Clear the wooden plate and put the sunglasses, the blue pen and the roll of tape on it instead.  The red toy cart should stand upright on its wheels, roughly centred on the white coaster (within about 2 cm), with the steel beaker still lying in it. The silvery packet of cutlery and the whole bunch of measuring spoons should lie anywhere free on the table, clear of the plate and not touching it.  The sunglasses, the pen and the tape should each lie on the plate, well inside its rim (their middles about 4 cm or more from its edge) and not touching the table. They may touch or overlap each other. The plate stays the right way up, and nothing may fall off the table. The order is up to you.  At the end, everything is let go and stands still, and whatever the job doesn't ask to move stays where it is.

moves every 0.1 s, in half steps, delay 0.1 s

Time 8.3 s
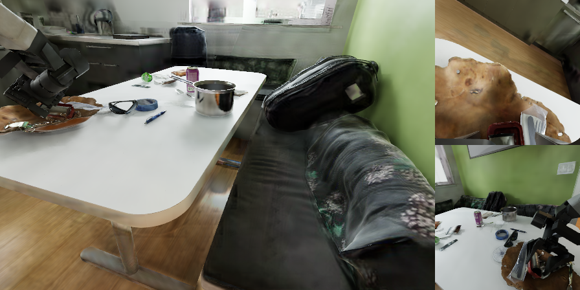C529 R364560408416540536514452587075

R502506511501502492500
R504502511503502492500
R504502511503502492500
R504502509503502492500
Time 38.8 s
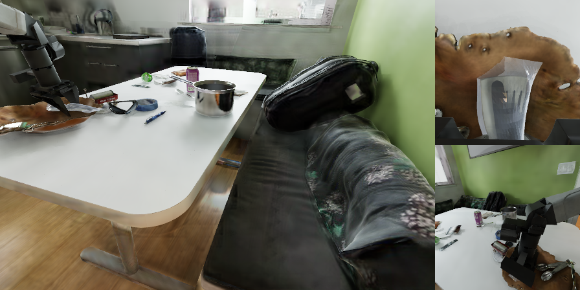C529 R380568418504599517533483593038

R500500500500500500490
R500500500500500500495
R500500500500500500490
R500500500500500500495
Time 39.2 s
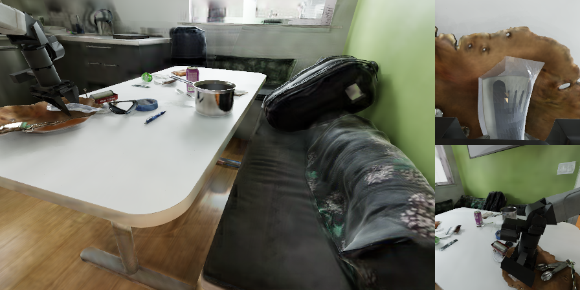C529 R380568418504599517533483593035

R502456498500504500495
R503412494502508502495
R522408471499514504505
R539426442493520505500
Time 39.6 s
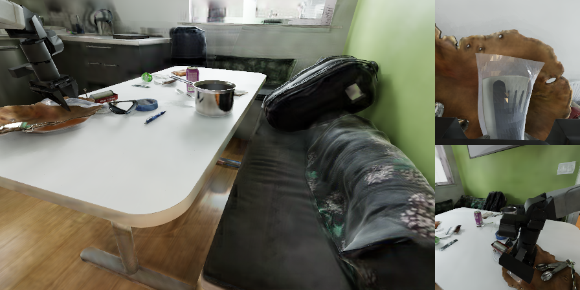C529 R380562420504598519533481592035

R552452416487522504500
R562466408487524504500
R563472412493522505500
R558476417497520506500
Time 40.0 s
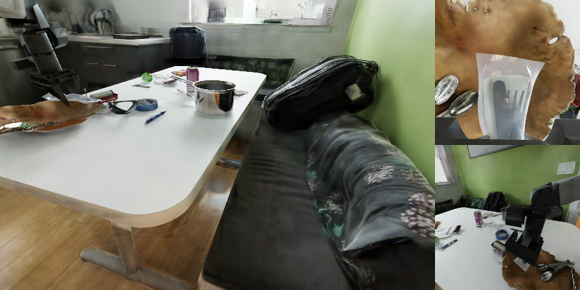C529 R388558410504599512542488590035

R557476425501520504500
R557476435503520505500
R556478439505520505500
R556480439505520505500
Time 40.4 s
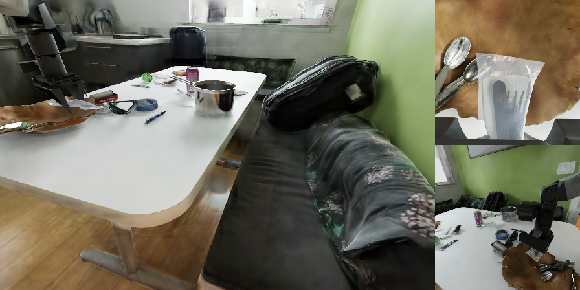C529 R398558397504600506551493586035

R557484433505520505500
R557484433506518503500
R555484433506518503500
R557484435506518503500
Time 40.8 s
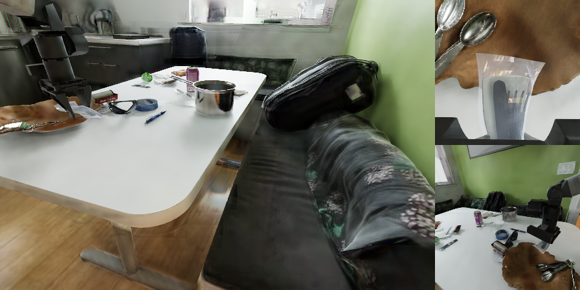C529 R408559386503600503561496579035

R554484437506516503500
R557486435504516503500
R555488433504514503500
R555488433504512503500
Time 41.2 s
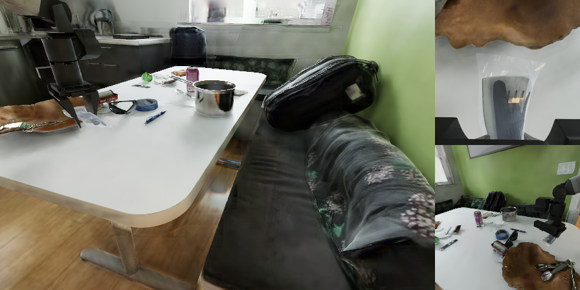C529 R418559375501600501569498572035

R548508438504512503500
R540520448504512501500
R530530461504510501500
R519522475504506501500
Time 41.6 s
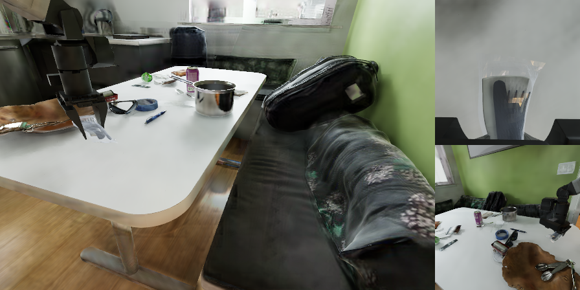C529 R426563365500600499575501566035

R512522492506502499500
R504526499506500499500
R498530498
R497530495
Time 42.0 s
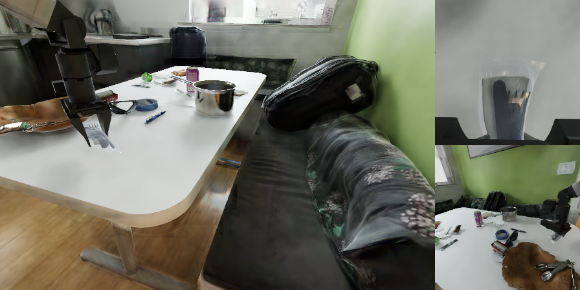C529 R428566363501600501576499564035

R497530495
R495530495
R495528493499502504500
R493528493
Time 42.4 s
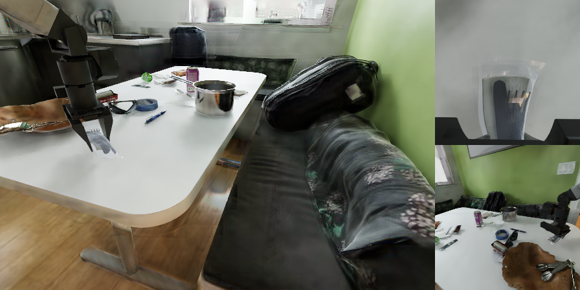C529 R428569364501600501576498565035

R493524493
R494518491
R494512491
R494510489
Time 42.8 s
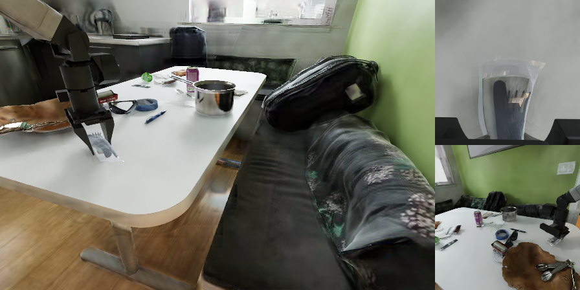C529 R429572364501600501576498565035

R492510488
R492510488
R494506489
R497502493
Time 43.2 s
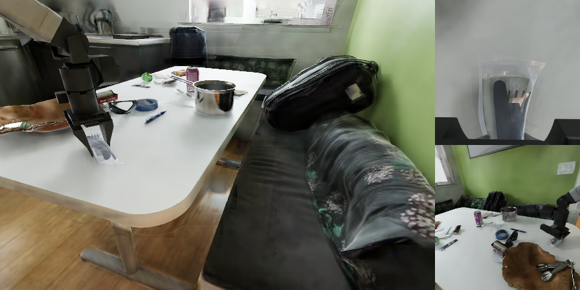C529 R428573363500600501576499565035

hold
hold
hold
R502496502
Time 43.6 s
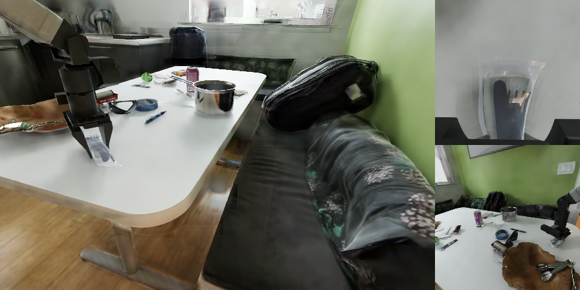C529 R428573362499600501577500564035

R502496502
R502496502
R502496502
R502496502
R502496502
R502496502
R502496502
R502496502
R502496502
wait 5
R502498502500500498522
R502498502500500498522
R502498502500500498515
hold
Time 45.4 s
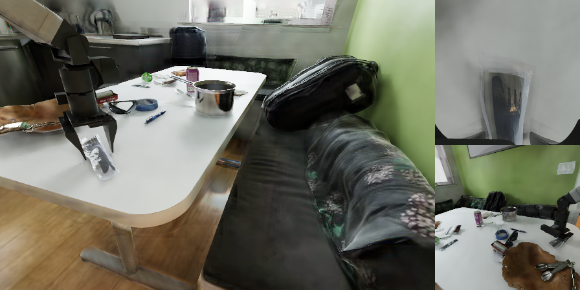C529 R428573362499600501577500564058

hold
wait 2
R496454501502506509500
R496408501505514515500
R471390501507522526500
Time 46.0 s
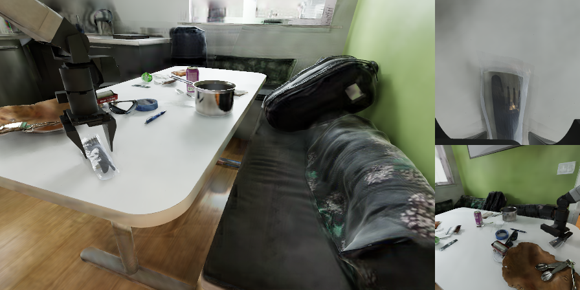C529 R428571363498600501578501563056

R444392494510530532500
R408428481505530542500
R386462477500530547500
R400484479497524540500
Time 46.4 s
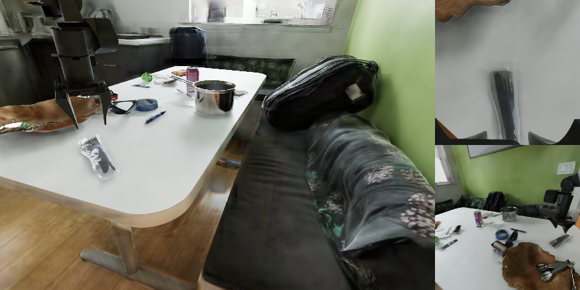C529 R424554366489599511585504552056

R399484487499524538500
R394480493501526541500
R410486490500522535500
R408484493501524537500
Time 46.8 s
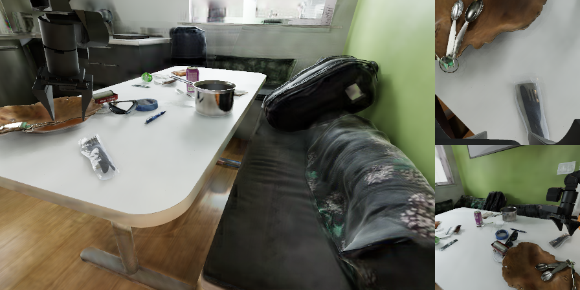C529 R412550365475596516589517542056

R402484492503528539500
R420488491500522533500
R415486498502522531500
R416486505504520531500
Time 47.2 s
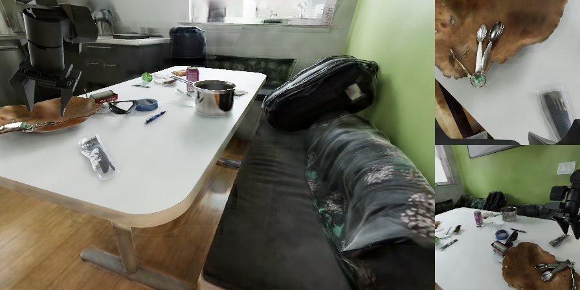C529 R401547365464591522591528531056

R414490502502520531500
R426504507503516527500
R443518512502514521500
R455530512501510516500
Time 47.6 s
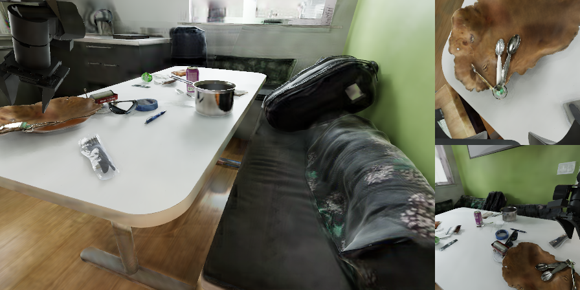C529 R391545366456586527589538524056

R465530512502508513500
R472526511502506509500
R474522509502504509500
R474520507502504509500
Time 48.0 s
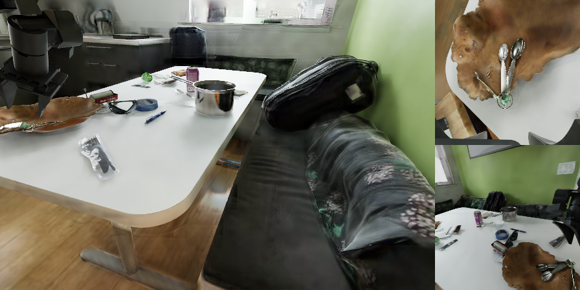C529 R387548367454584529589542520056

R475520505502502509500
R475520504501502508500
R477516502501502506500
R482514501
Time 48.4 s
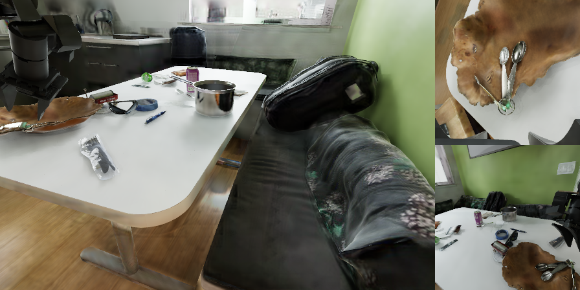C529 R385550369453582531588543519056

R484512497
R487508495
R487508494
R487508494
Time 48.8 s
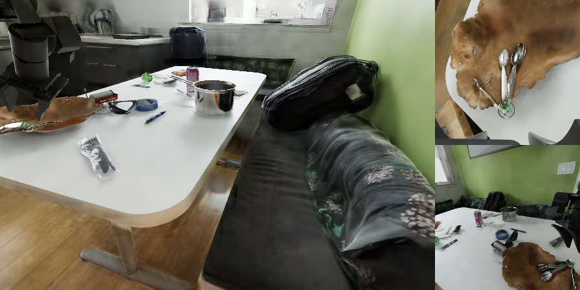C529 R384551369453582532588544518056

R487508492
R487506494
R492502497
hold
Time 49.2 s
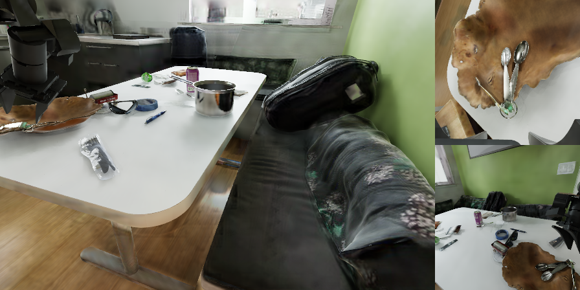C529 R383552369451582532587545518056

hold
hold
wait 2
R494518509502498498500
R487532518
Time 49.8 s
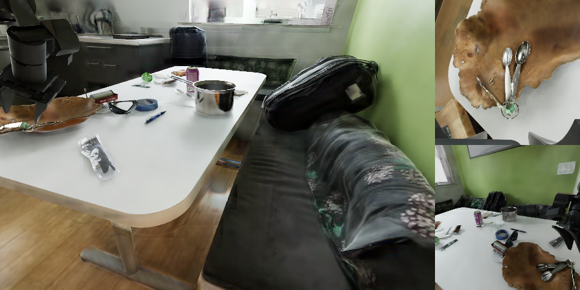C529 R383552369451581532587545519056

R487530518
R485534517
R487538516500500500500
R488542512
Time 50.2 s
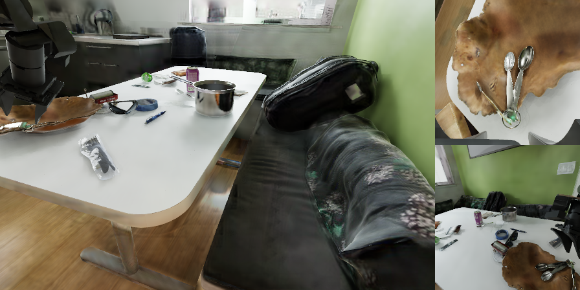C529 R380554371451581534587544522056

R486542508494498501500
R491538506494500501500
R491536504494500501500
R492534501492500501500
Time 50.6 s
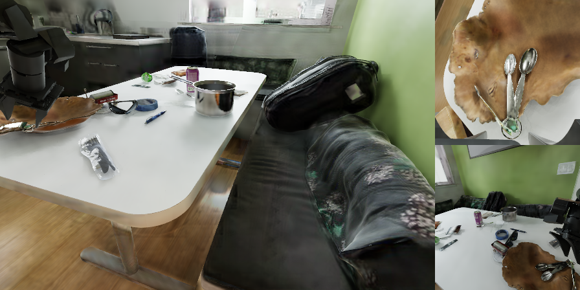C529 R378558372451580534587544523056

R490534498492500501500
R491534496491500502500
R493534495489500502500
R495528495492500501460
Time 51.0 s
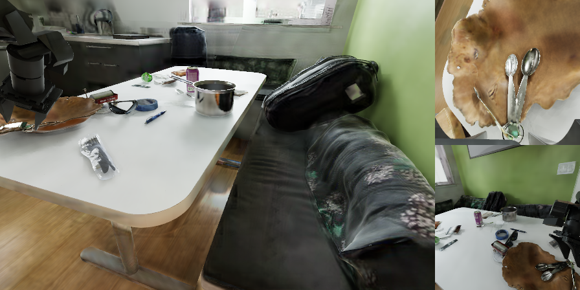C529 R376560373450580533587544523056

R497524495492500501460
R499520496494500501460
R500518498494500499478
R503520496494500499484
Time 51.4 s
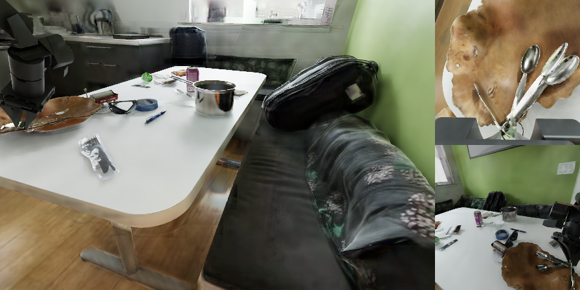C529 R376561372450580532586545523017

R503520496494500499485
R503518496492500499485
R503516494494500499490
R503514496494500499490
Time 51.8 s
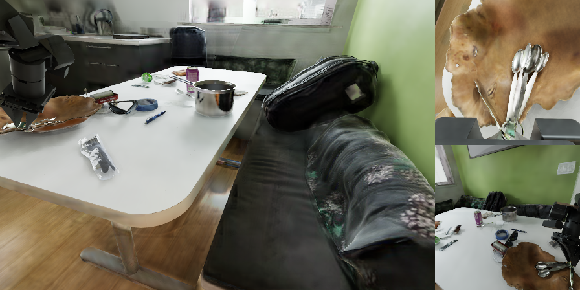C529 R375561373449580532586546522016

R505510497
R504508499
R504506499
R504506499
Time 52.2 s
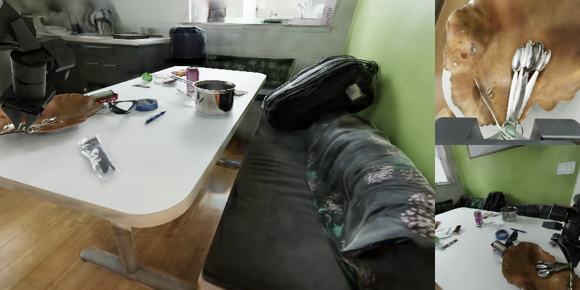C529 R375562372448580531586547522016

R504506499
R504506499
R504470503499502496490
R503434505499504494490
R502394513501510492490
R501364518506514491490
R522348524512522492490
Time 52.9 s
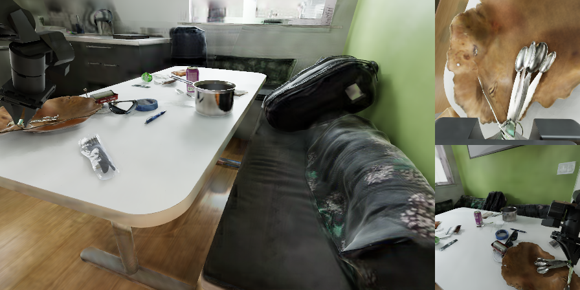C529 R375557373451582529587545519013

R548348525514528490490
R572390515512528492491
R589430500507526493491
R593458491503524492491
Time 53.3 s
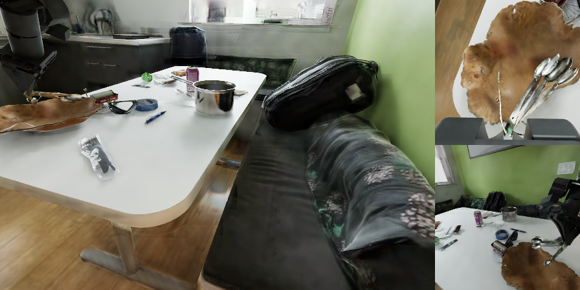C529 R383540380460582540591539512010

R567468490503514494491
R565472500507510495491
R572476505509508494491
R588476506509512494491
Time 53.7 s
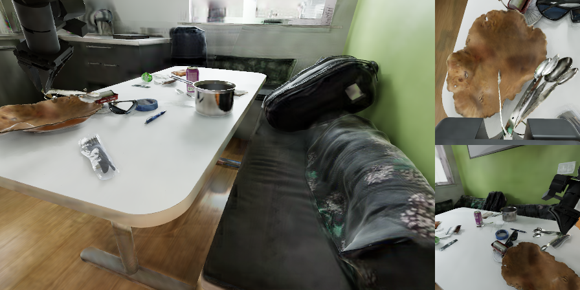C529 R394538378466584543593537502010

R574474506509510494491
R574474508512508492491
R574474508512508492491
R588474510512510492491
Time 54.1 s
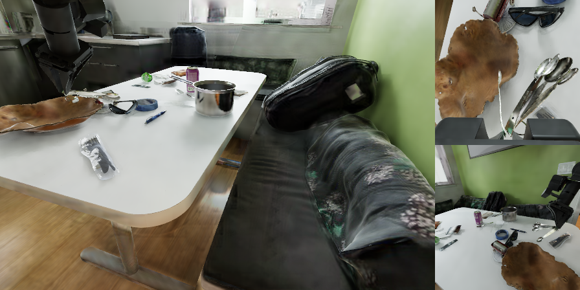C529 R406538379472584546594534495010

R574476508511508494491
R576478506512508492491
R576480506510508492491
R588480510512510490491
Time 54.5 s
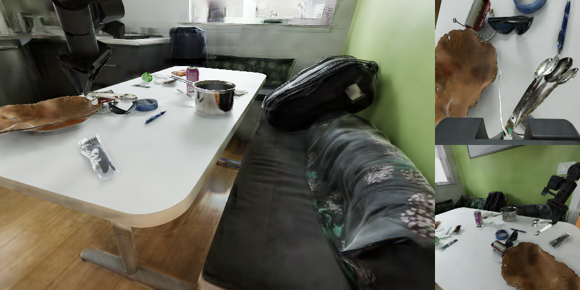C529 R418539380477584549594532490010

R574480508512508492491
R577484504512510490491
R582484509512510490491
R597486516515510486491
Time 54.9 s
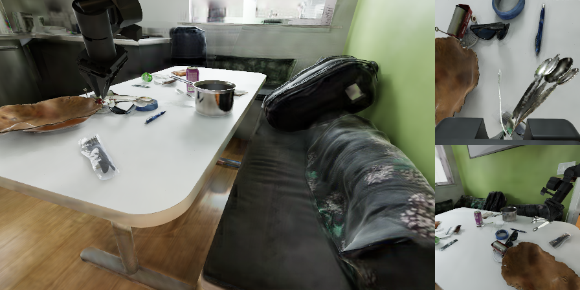C529 R429541380481584551594531484010

R583482513515508486491
R582490507513510486491
R582496505513512486491
R594504509515516484491
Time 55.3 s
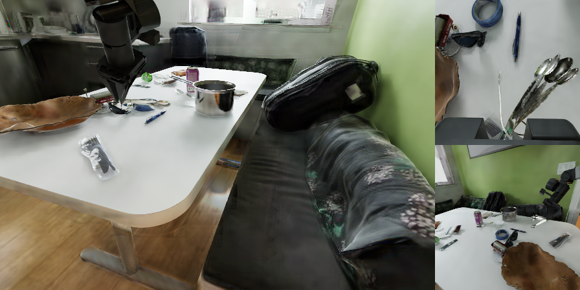C529 R440544381486583553593529479010

R580498507515514484491
R562512495515514484491
R541526487515514484491
R529546477515516486491
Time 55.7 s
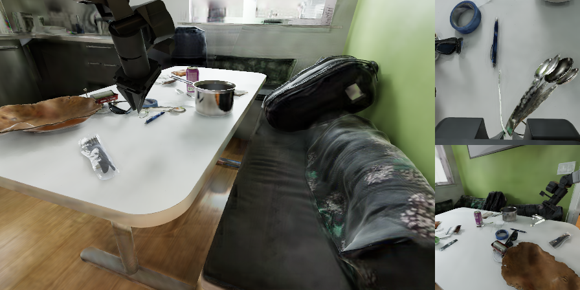C529 R449551380494583556593526473010

R526514482515514486491
R534492492518512481491
R538478501521510475491
R529486495520508477491
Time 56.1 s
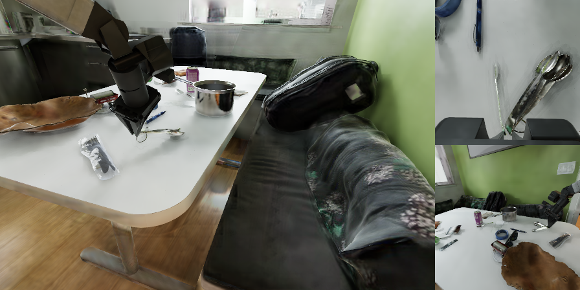C529 R448564375495583555591527468010

R523486494515508483491
R523488494513506486491
R523484496512506488491
R523484496510504488492
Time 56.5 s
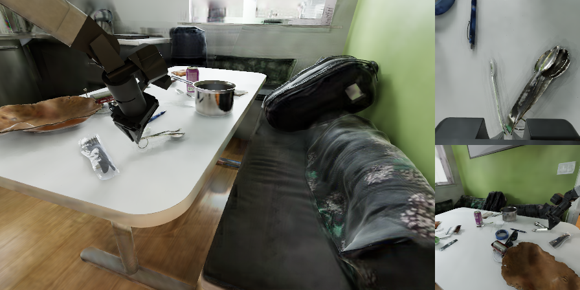C529 R448568373500581558591524467009

R520482493510504490492
R520482493508504491492
R518482493508504491492
R516484493507504493492
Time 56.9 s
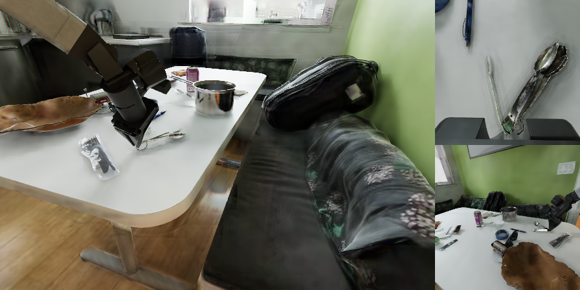C529 R448571373501581559591523467009

R514488490507502493492
R514484492507502493492
R514480492505502495492
R513476494505502495492
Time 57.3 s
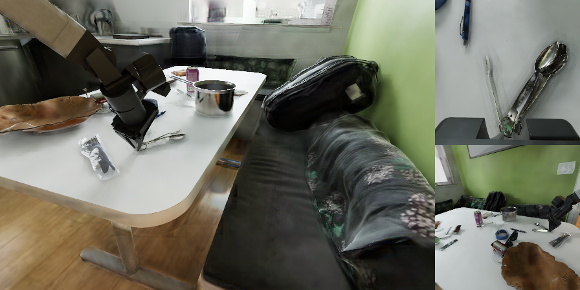C529 R449572372502580560591523466009

R513476494505502495492
R513476494505502495492
R513476494505502495492
R511478494505502495492
R509478498505500495492
R505480505505500495492
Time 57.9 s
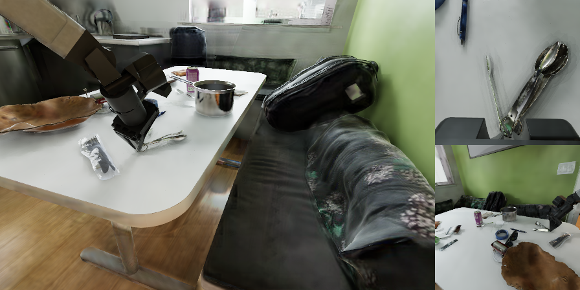C529 R450572371503580560591523465009

R504482509503498496492
R502488509
R501494506
R501496506
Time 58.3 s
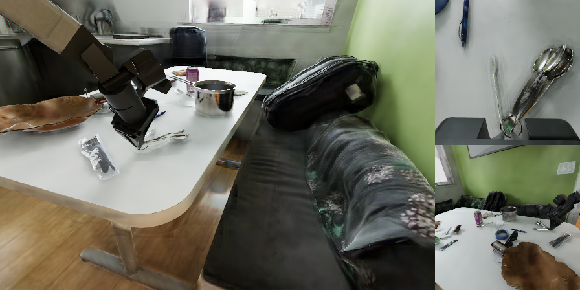C529 R450570371505579561591522465008

R501496506
R503496507
R503496505
hold
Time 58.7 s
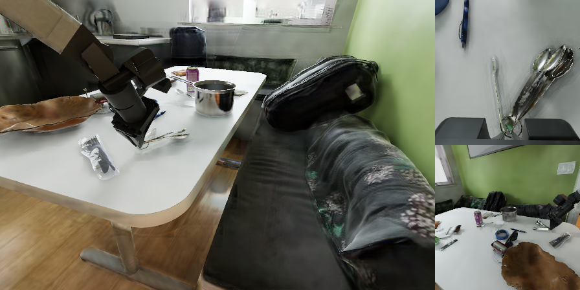C529 R451570371505579561591521465008

hold
R494504497
R496504497
R496504499
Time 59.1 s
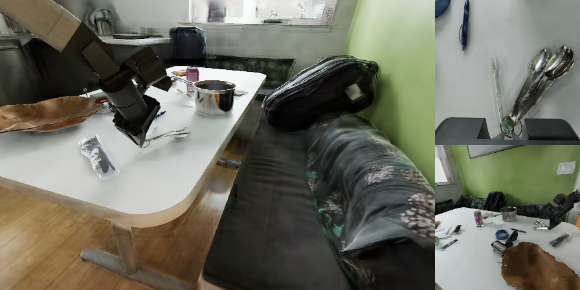C529 R451569371505579561591521465008

R498504500
hold
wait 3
R498502500500500500528
R498502500500500500528
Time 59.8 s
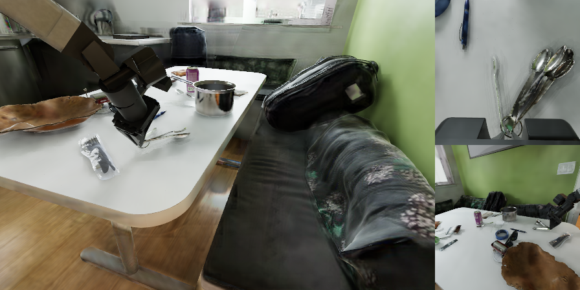C529 R451569371505579561591521465009

R498502500500500500525
hold
hold
hold
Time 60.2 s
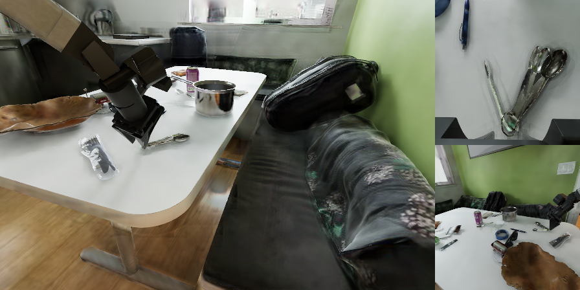C529 R451569371505579561591521465036

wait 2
R494462487503488494500
R488420475506478489500
R479412490509466483509
R476418510512458480509
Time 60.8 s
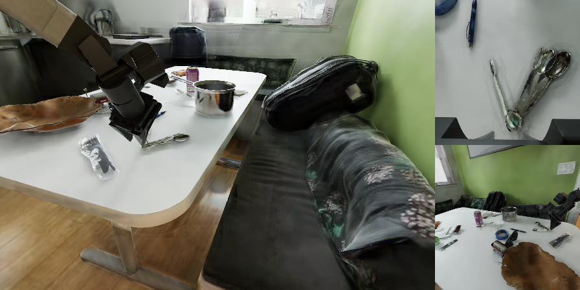C529 R450565370503578562594519471038

R471448535512454480505
R462474552507452483500
R449484568507450483500
R447482578510450481500
